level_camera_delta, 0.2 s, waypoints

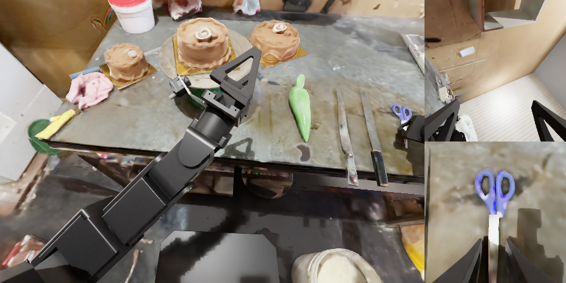R 605 493 324, 24 76 60, 93 0 -37, 28. L 64 217 263, 55 -44 71, -13 -89 -45, 89. Base. Camera 511, 0 87 50, 100 0 0

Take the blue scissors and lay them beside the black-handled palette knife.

R496496501500500500501 L500500500500500500501 B500500500
